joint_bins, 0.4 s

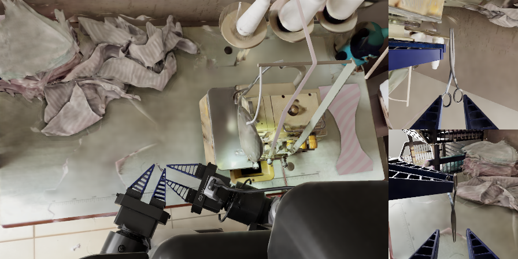R joints 4 -38 54 -115 72 -9 -10, 197 80 129, 39 91 -17, 92 -39 -1, 32. L joints 33 48 -52 -122 51 -41 -54, 200 108 176, 89 -42 -16, 39 90 -20, 25. Camera 142 196 1012, 18 -20 -96, -3 -98 20

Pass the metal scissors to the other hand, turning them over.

125 132 129 132 127 128 129 76 128 128 128 128 128 128 128 47
